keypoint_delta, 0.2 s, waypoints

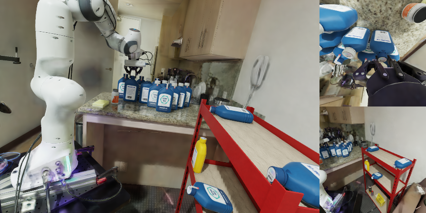R -186 142 1226, -1 88 48, -98 8 -16, 36. Camera 342, 4 27 96, 99 -15 0

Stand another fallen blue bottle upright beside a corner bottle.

R499503497465504492536499503
